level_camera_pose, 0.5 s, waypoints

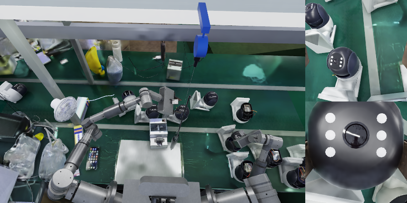R 586 1158 471, 12 92 37, 89 -27 38, 73. L 169 996 620, 71 69 13, -9 27 -96, 78. Camera 1376, 0 83 55, 100 -1 0
R647790368512592537589473538073 L542749405571569513491527404078

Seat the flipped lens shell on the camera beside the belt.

R647792367512592537589473538066 L542749406571569513491527404078
